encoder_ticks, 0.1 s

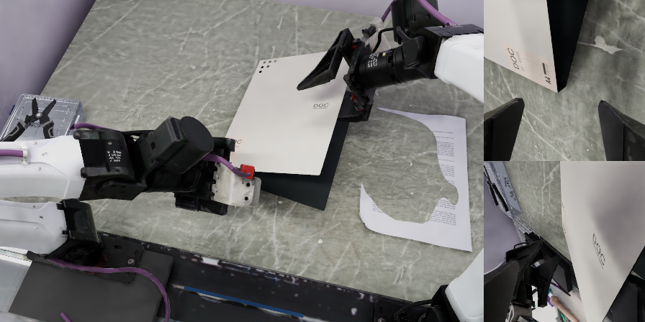R joints 20 107 79 -34 -42 40, 336 -43 151, 10 76 -65, -11 -64 -76, 81. L joints -56 57 27 -19 -6 38, 177 113 88, 45 -49 -75, -88 -10 -47, 70. Camera -111 -5 712, 46 10 -88, 22 -97 0
2277,3266,2946,1664,1568,2501,81,1410,2697,2358,1835,1977,2482,70

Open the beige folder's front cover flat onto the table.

2277,3266,2946,1664,1568,2501,80,1239,2769,2402,1866,1709,2351,63
